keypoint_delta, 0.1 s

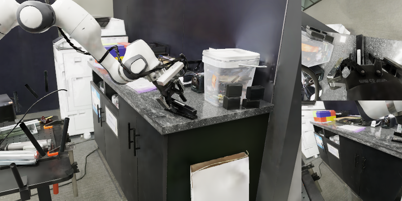R 130 436 1142, 59 81 -1, -65 47 -60, 65. Camera 579, 0 34 94, 100 0 0

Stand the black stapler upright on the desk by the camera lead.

R500501500503496504498502498
